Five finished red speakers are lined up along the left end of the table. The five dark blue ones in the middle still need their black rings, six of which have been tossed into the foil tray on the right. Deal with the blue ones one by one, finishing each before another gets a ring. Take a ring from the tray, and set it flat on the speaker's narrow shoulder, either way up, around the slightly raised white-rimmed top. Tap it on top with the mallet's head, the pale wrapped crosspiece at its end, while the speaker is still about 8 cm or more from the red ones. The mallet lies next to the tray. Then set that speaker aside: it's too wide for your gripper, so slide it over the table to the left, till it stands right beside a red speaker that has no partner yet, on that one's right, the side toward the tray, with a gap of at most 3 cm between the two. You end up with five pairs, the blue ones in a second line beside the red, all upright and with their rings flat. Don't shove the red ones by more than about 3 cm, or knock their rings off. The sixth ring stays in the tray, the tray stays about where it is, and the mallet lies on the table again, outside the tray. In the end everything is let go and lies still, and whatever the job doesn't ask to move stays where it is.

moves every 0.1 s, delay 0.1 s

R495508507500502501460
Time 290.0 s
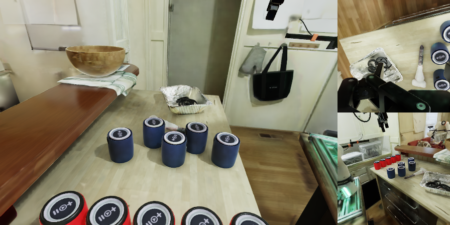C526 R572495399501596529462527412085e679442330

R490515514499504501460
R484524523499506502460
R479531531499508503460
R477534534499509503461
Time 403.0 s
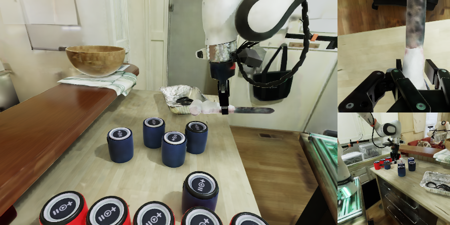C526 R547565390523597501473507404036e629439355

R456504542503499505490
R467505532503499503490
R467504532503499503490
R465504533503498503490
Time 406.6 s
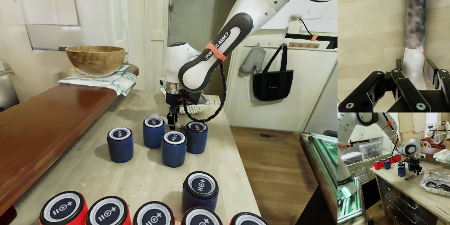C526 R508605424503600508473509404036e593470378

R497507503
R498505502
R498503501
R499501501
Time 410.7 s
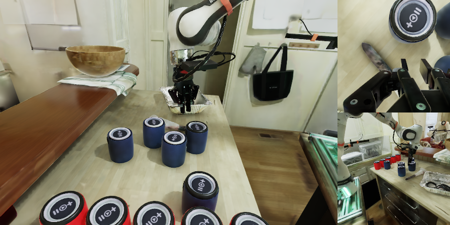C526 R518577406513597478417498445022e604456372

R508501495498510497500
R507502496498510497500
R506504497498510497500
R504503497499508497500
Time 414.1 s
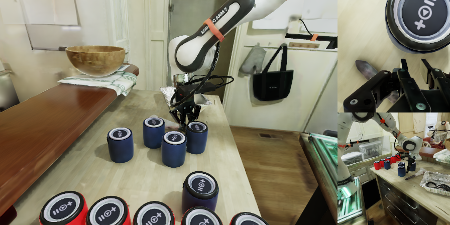C526 R522600404515595473410502456022e597464376

R497520494500498503500
R501511489500500503500
R505505485501502503500
R511503479501505503500
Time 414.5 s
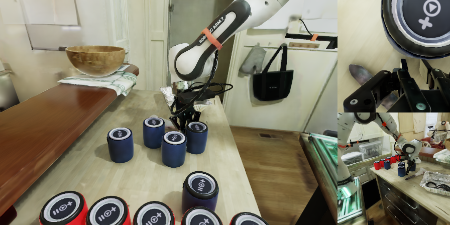C526 R522604402515595473410502456022e595466377

R517501474501507503500
R523498466501509502500
R527496460501510501500
R528495456501510501500
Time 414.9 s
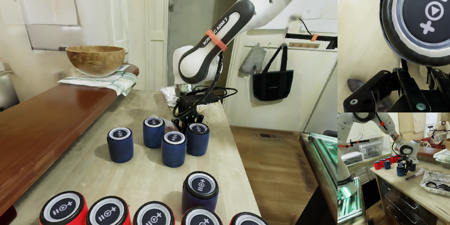C526 R524605398511595472407500463022e597463375

R529495453500510501500
R528495453501510501500
R528495454501510501500
R526494455501509501500
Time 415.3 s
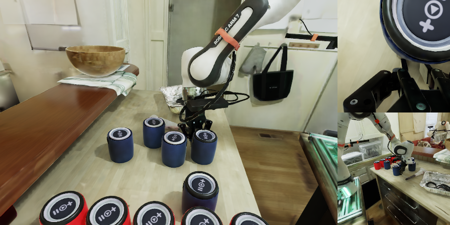C526 R529604386509595471404500472022e601458370

R526495455501509500500
R525495454501508500500
R524496454501508500500
R522496454502507501500
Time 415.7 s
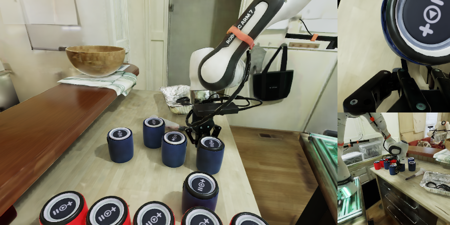C526 R534604375507595470402501480022e604454366

R521496454502507501500
R521496454502507501500
R520495455502507501500
R519495455501506501500
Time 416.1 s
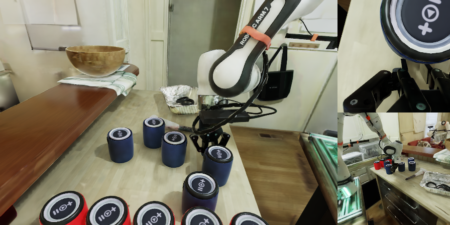C526 R537603363505595470401501487022e606451362

R518495457502505501500
R516495457502505501500
R515495458502505501500
R514496467501504501500
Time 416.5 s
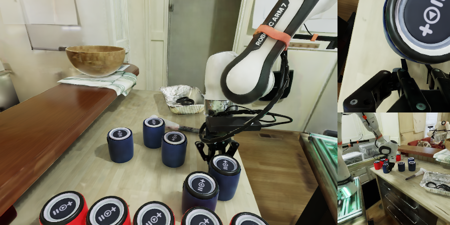C526 R540602352503595469400501491022e608449358

R512496471502503501500
R511496475502502501500
R510496477502502501500
R510497480
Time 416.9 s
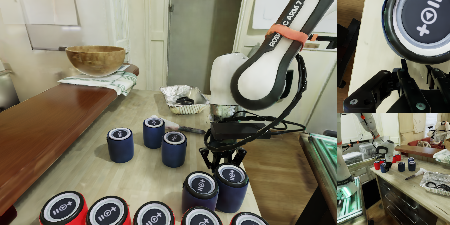C526 R541602345503595469400501494023e609448355

R509497481
R508498483
R508498484
R508497485
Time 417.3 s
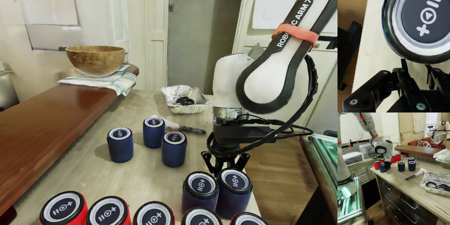C526 R541602341502595469400501494023e610447353

R508497484
R508497484
R507497486
R507498489
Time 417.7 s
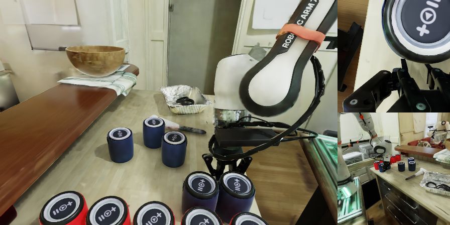C526 R542602338503595469400501494023e610447353

R506498493
R506498495
R506498495
R506498495
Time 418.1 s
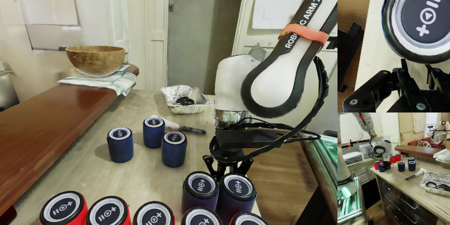C526 R542602337502595469400501494023e610447352

R506498495
R506498496
R504498498
R502499500
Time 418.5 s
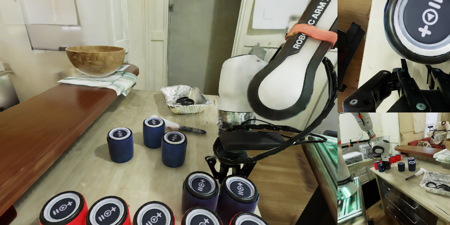C526 R543601336501596471400500495023e611446351

hold
hold
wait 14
R499490508
R498481515
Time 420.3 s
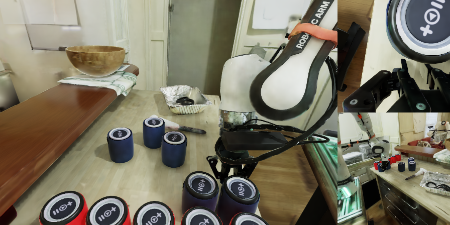C526 R544601336501596471400500495023e613445351

R501459518
R503440519
R506425522501502499500
R507418525503504499500
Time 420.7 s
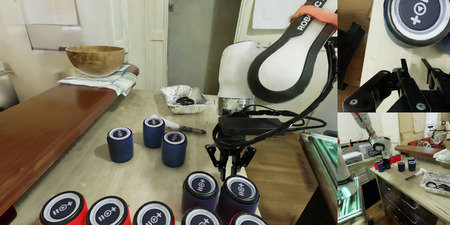C526 R542589341501595469400499496023e621442350

R507433533504506499500
R506451540505506498500
R504469546505507497500
R504485536503505497500
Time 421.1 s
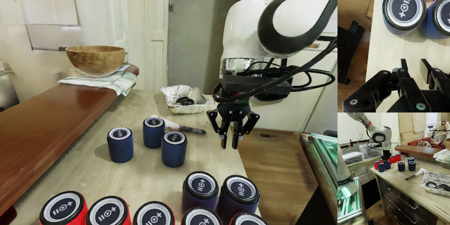C526 R542571351498596473400499502023e635437348

R499495537503505497500
R496499540503504497500
R493501546503504496500
R493503538502503496500
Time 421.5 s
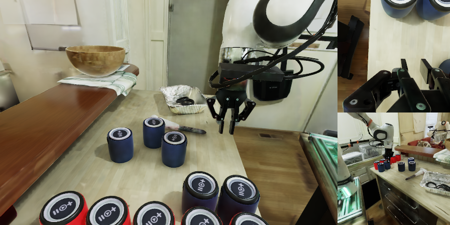C526 R542568361497597475400499507023e637437349

R491505541502504496500
R490506543502504496500
R489506548502504496500
R491506540502503496500
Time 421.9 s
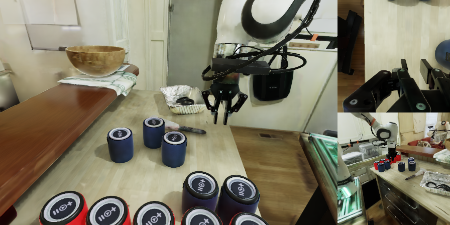C526 R539567373497597477401499512023e634437351

R490507541502504496500
R490507543502504496500
R489507548502504496500
R491507541502503496500
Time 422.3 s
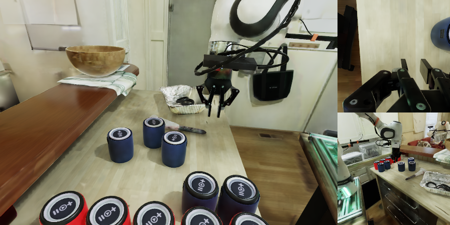C526 R537567384496598479401500516023e631439355

R490507542502503496500
R490507544502503496500
R489507549502504496500
R491507541502504496500
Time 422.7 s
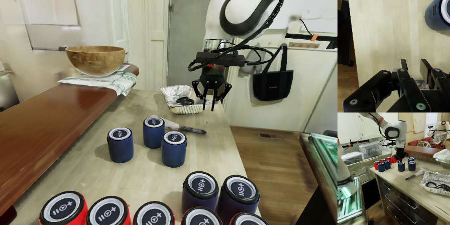C526 R535567396496598481402500520023e627440359

R491508543502504496500
R490508544502504496500
R489508549502504495500
R491508541502503496500
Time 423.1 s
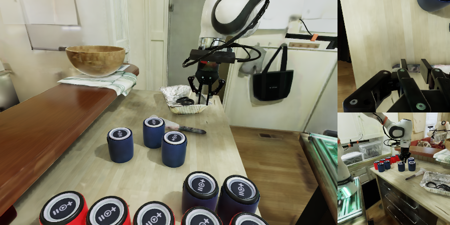C526 R532567408496598483403500525023e623442363

R491508544502504496500
R490509545502504496500
R490508550502505495500
R492508542502504495500
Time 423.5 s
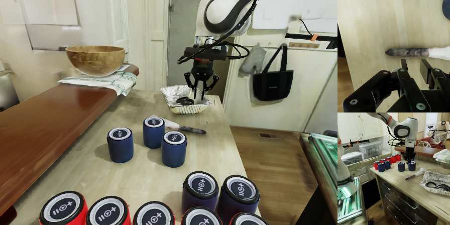C526 R530566419496599485404500529023e619445367

R491509544502504496500
R490510546502504496500
R490509551502504496500
R492510543502503496500
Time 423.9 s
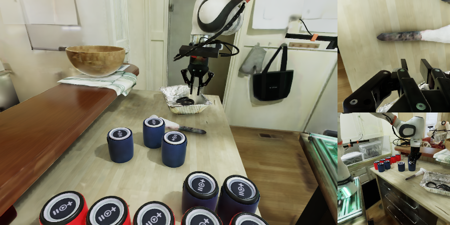C526 R527566431496599487406500533023e615449372

R491510544502504495500
R491511546502504495500
R489511551502505495500
R491511543502504496500
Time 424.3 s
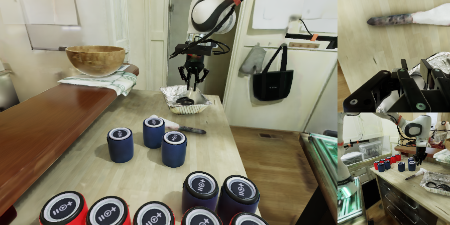C526 R525566442496599489407501538023e611453376

R492515545502504496500
R492518547502504496500
R491520551503505496500
R492519543502504496500
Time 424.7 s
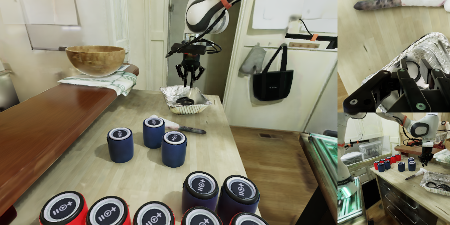C526 R523567454496600491409500542023e607459381

R492524542502504496500
R493526540502504495500
R493527539502504496500
R494527536502504496500
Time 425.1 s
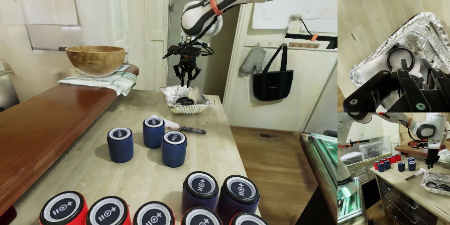C526 R521571464497600493411501545023e602466387

R496524531502503496500
R497522526501503496500
R498520521501502496500
R499519518501502497500
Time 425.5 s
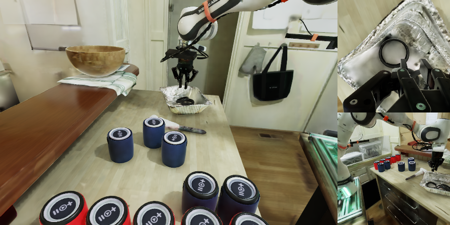C526 R519575471498600494412501548023e600472390

R500518516501502497500
R501518515501502497500
R502517514501502497500
R502517514500502497500
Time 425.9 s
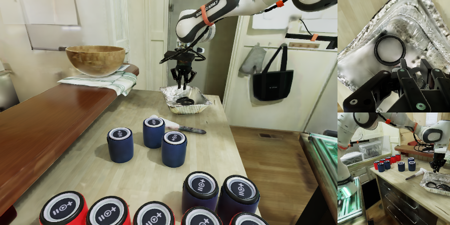C526 R518577473498600495413500549023e598476392

R502516512500501497500
R503515510500501497500
R503513508500501497500
R503512506500500497500
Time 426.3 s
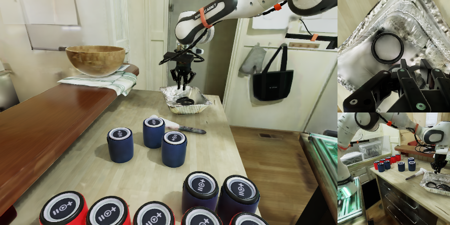C526 R518579475498600495413501550023e598478393

R504511505
R504510505
R504510505
R502507504
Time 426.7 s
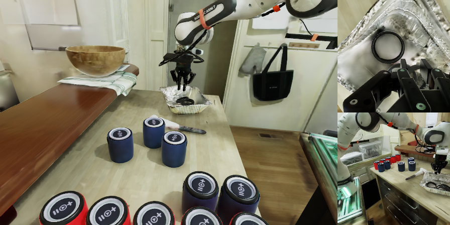C526 R519580476500600495413502550023e597479394

R500504502
hold
R499498498
R499497498
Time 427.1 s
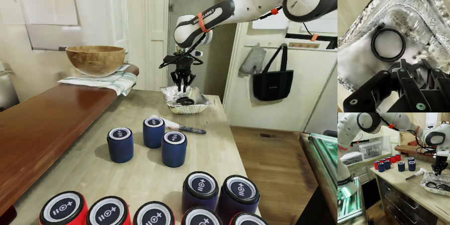C526 R519582477501600495413503550023e597481395

R500498498
R501499498
R501499498
R501499498
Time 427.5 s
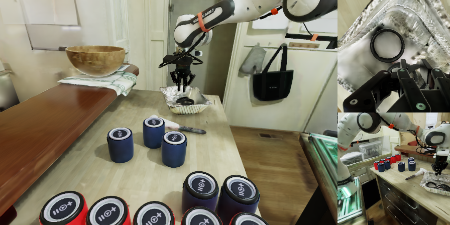C526 R518581477500600495413503550023e597481395

R501499498
R502499498
R502499499
R502499499
R502499499
R502499498
R501499498
R501499498
R501499498
R501499498
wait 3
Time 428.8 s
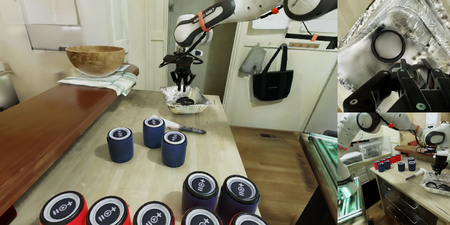C526 R519581476501600495413503550023e597480395

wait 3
R500511501
R500521500
R499534500
R497543502
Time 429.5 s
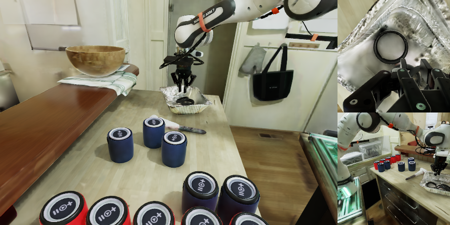C526 R520584475501600494414504550023e597481395

R495536504
R495537505
R494533506
R494530506
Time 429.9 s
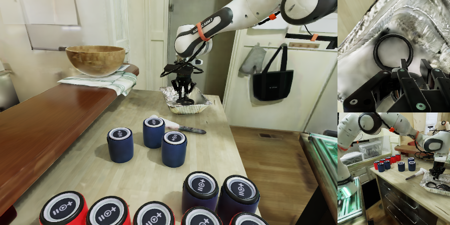C526 R521593474502600494414505550023e596484396

R494528506
R493526506
R493523506
R493518507
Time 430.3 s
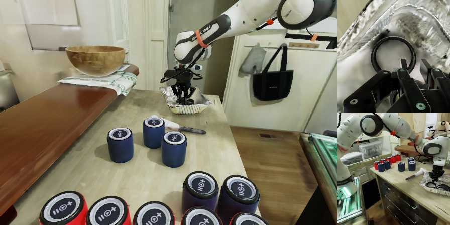C526 R521599474502600494413505550023e595486396

R493516507
R493515507
R493516507
R493517507
